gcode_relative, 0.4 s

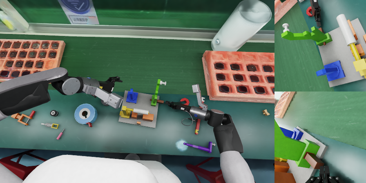R 364 -198 27, 36 82 -44, 35 -56 -75, 0. L 380 73 195, 27 -51 -82, -81 34 -47, 67. Camera 142 -32 841, 33 1 -94, 4 -100 0

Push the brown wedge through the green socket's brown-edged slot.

T1 G91 G1 X1.2 Y6.3 Z-0.2
T2 G91 G1 X0.0 Y0.0 Z0.0 A0.0 B0.0 C0.0 S67.1
